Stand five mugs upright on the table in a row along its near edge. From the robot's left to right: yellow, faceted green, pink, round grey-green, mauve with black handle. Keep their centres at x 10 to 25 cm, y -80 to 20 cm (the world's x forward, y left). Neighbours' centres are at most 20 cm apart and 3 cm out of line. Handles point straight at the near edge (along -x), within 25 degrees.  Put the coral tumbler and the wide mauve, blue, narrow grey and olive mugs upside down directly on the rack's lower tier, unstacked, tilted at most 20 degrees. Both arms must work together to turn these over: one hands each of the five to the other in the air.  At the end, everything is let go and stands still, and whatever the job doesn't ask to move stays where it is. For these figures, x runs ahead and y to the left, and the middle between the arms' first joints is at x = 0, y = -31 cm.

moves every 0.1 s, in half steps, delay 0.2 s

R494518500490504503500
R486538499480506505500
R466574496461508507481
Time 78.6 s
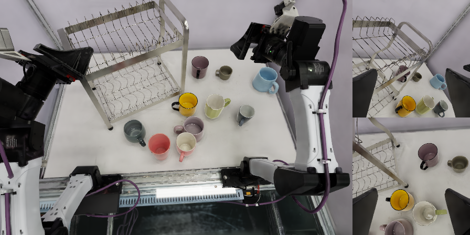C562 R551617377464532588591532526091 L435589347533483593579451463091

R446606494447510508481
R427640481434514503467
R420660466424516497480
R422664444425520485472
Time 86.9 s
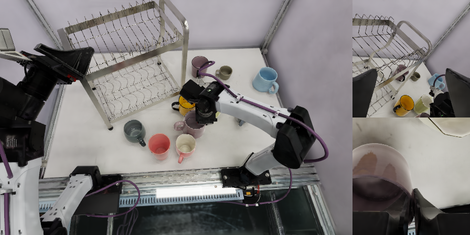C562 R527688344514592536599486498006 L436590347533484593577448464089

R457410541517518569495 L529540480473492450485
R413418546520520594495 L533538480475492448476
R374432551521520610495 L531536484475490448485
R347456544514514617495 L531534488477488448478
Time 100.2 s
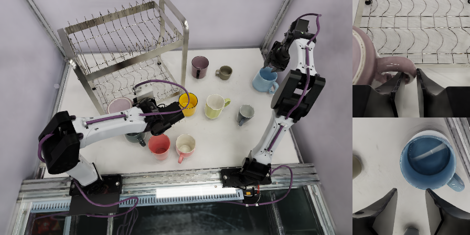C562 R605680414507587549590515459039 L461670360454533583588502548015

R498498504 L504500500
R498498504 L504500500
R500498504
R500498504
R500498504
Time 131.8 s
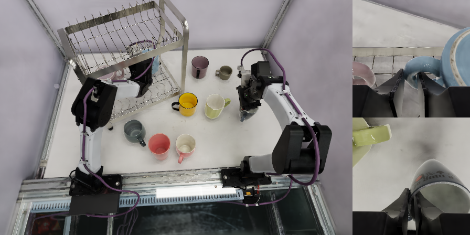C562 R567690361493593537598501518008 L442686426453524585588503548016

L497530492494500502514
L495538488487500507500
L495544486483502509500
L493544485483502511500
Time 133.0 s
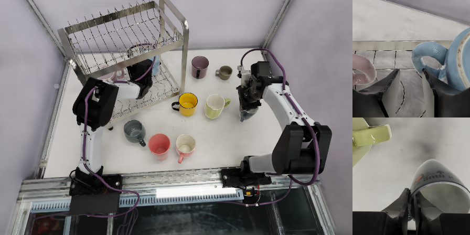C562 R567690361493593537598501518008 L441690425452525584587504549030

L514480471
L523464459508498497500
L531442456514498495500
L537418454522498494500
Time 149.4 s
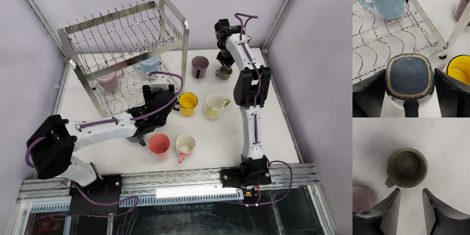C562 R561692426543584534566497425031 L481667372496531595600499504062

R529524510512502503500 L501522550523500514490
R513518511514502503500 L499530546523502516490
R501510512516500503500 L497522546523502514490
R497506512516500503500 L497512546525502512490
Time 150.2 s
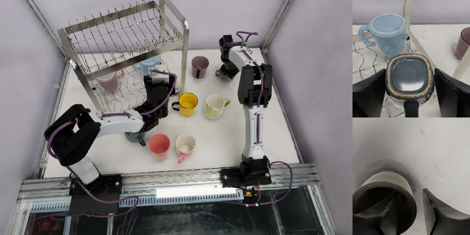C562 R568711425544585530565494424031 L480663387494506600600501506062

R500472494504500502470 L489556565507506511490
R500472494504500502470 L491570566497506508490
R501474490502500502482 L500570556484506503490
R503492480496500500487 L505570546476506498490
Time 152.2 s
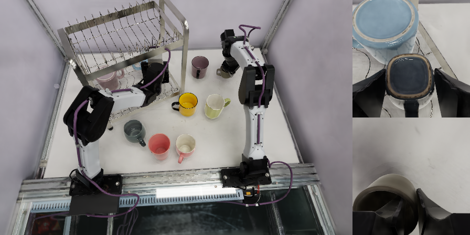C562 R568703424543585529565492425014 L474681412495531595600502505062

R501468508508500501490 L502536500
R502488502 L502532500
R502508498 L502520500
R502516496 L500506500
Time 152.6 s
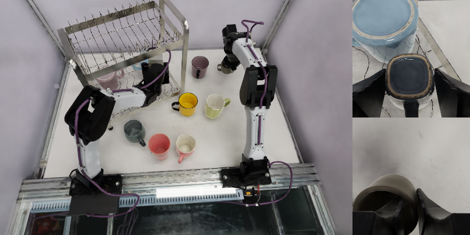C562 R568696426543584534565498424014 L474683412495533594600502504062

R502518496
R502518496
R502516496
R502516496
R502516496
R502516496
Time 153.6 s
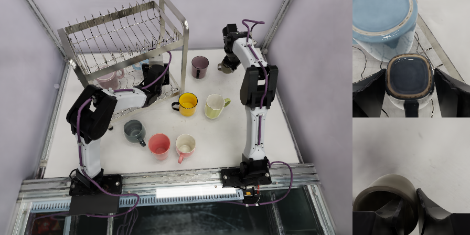C562 R568696425543584534565497424014 L474685412496534594600502504062

R500508502
R500506502
R500506502
R500506502 L500498502
R500506502 L502500502502500498490
L502504502
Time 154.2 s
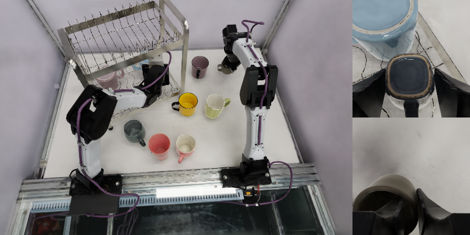C562 R568697425543584533565497424014 L474685412496534594600502504062

L502510504
L500516502
L500522502498500502490
L500524500
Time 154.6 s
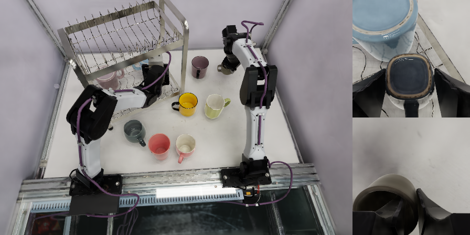C562 R568698425543584533565496424014 L474685412496533594600501504062

L500524500
L500522500496500504528
L500520500496500502528
L500520500496500504524
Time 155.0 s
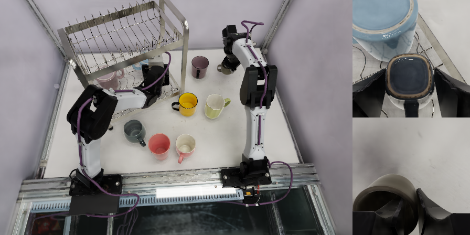C562 R568698425543584533565497424014 L474686412496533594600501504063

L498526498494500504500
L498530498494500506500
L496530498494500506500
L498528496494500506500
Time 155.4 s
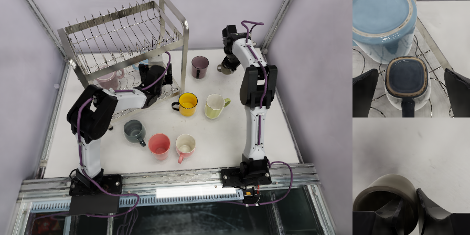C562 R568698425543584533565497424014 L474684413496531595600500504088

L496520498494500504500
L498510498
L495504492496498504500
L495502488496496504500
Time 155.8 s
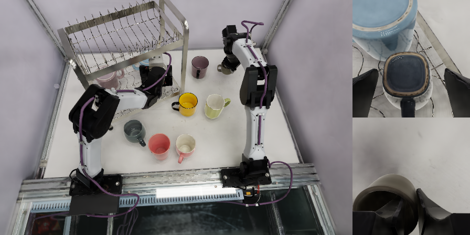C562 R568698425543584533565497424014 L474687413496532595600501504088

L494494476496496504500
L494482466
L499466452504496502500
L500442444514494501500
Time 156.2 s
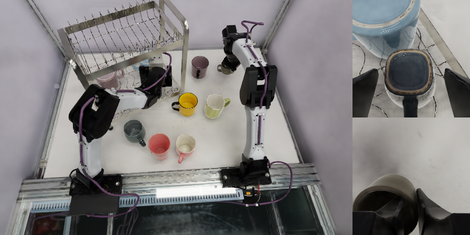C562 R568698425543584533565497424014 L473689412494534594600503505088

R498498502 L509420428524492502500
R498498504502500502490 L511412421532490502500
R492486505506496506490 L512412407530488506500
R485476507509490511490 L511416399525488510500
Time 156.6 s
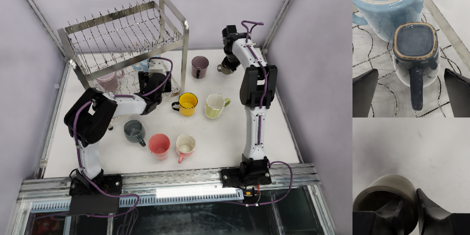C562 R568698425543584533565497424014 L472688403491533594600507507088

R476444504521480521490 L513416397516492505500
R464406500532472530490 L515416397508496501500
R453346491551464540490 L513430403496500494500
R442300494569458547490 L510454406485502489500
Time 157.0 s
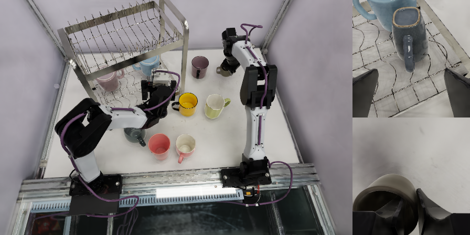C562 R567701423539586533568498427014 L477680388489525596599511508088

R429282485581450550490 L508468408483500479500
R417288476585446550490 L510468410486498469500
R403306459589442552490 L523436403498498448500
R389316448588440554490 L533406396509498426500
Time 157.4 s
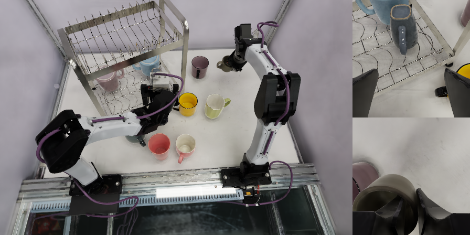C562 R562680416516580557576527441014 L481672375494529596600503505088

R374320433592436554490 L534376384517500403500
R363312426597432553490 L531366376518500389500
R350314413597430553490 L511378372512502385500
R340318403595426553490 L501386376506502384500
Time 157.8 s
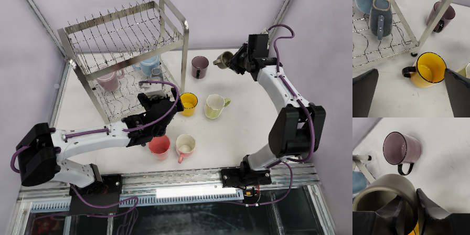C562 R551661403485557581575559472014 L487657359508524597594467500088

R329330392589422552490 L482400384498504386500
R330342382585422552490 L471404392492506385500
R336356372579424552490 L458418405485510391500
R343364363575428551490 L454430415483512399500
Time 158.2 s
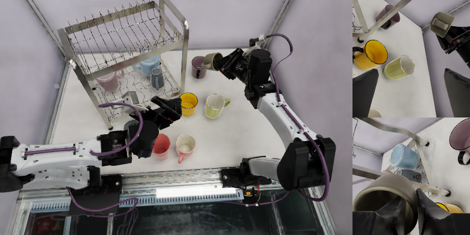C562 R531646389452519586561577517014 L489639339525511596560420493088

R358374356569434551490 L462452439481514421500
R370382353563440550490 L477468458484516439500
R399404369551448546490 L493488489488512465500
R422428386540456537490 L506502506495510484500
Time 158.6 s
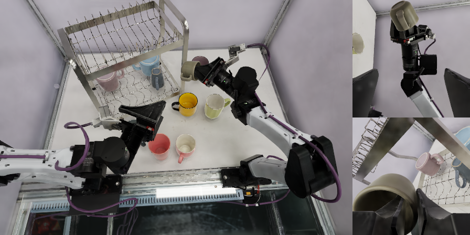C562 R507637371426487566534578553014 L483627326536501593512401497088

R453452421526470526490 L513506517498508494500
R472464442519478517490 L514510523500508500500
R487468463515486511490 L517510519500508502500
R494476474511490509490 L517512513500508504500
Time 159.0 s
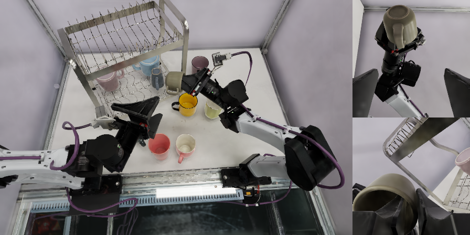C562 R494632357418469548511573567014 L481625328537500593500400500088

R495480480510492507490 L512510505500506504500
R495482480508492507490 L508510501
R495484482508492505490 L506506498
R495484482508492505490 L504506498
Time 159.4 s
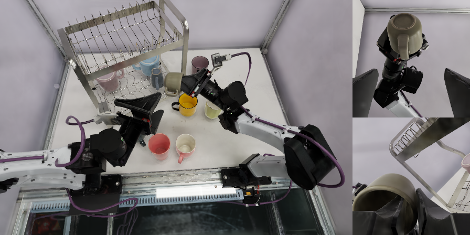C562 R494630355418466546509572569014 L482626331537500593501400500088

R495486484508492505490 L504506496
R495490486506494502490 L504506496
R497494490 L504506496
R498498494 L504506496
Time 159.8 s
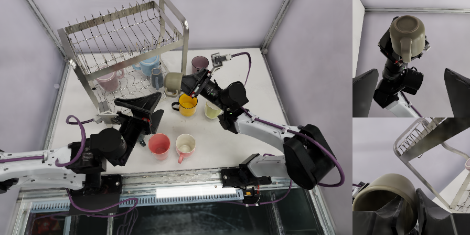C562 R493629354417464543506570571014 L482626331537500593501400500088

L504506496
L502506496
L500504498
hold
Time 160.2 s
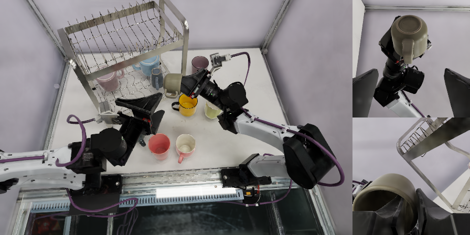C562 R493628353417463541505569572014 L483626331539500592501400500088

hold
hold
hold
hold
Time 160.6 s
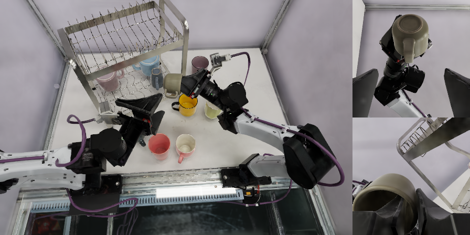C562 R493628353417463541505569572014 L483626331539500592501400500088

L504500500500502500500
L508498501498506498500
L514498503498510496500
L518496507498512494500
L521496511498514494500
L525496512498516494500
L527496514499518492500
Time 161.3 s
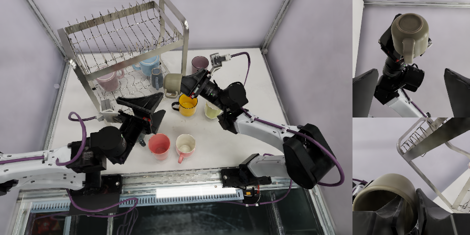C562 R493628353417463541505569572014 L484626332542500591500400500088

L529494514501520492500
L527490518501518492500
L527490522501516492500
L524490528501514492500
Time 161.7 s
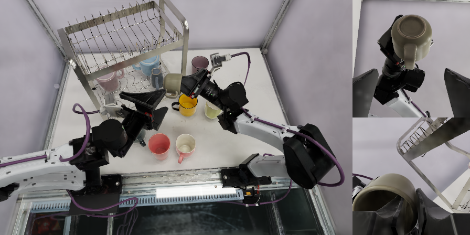C562 R493628353417463541505569572014 L486627336547501588499400501088

L524486536503510492500
L521480542503508492500
L521474544505508490500
L517468545505506490500
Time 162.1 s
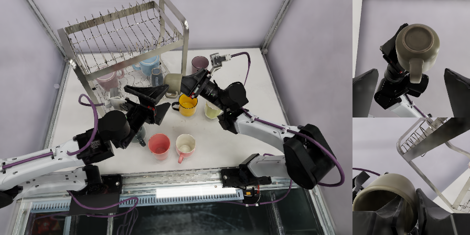C562 R493628353417463541505569572014 L488630342550503587501400503088

L515454545507506486500
R500496496 L513458541507504488500
R500494494 L512464535505502490500
R500492494 L508468523505502492500
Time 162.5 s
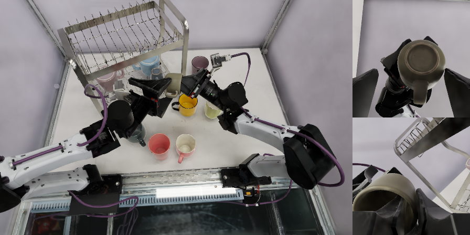C562 R493629354417464543506570571014 L489631349551503586501400503088

R500492496 L505470516504500494500
R500490496 L503468510504498494460
R500490498 L502468506504498494460
R502490500 L502476506502498496466
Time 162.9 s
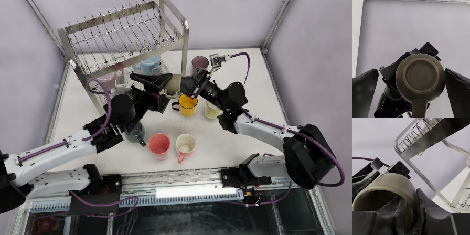C562 R493630353416465542506570571014 L490630353551503586500400503083

R502490500 L502490506500498500481
R502490500 L502492506500498500481
R502490500 L502490506500498500481
R502490500 L504492506
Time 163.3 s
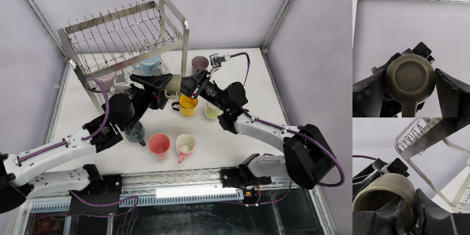C562 R493630353416465542506570571014 L490628353551500586498400502063

R502492500 L502492504
R500494500 L502494504
R498494498 L500496502
R498496498 L500496502
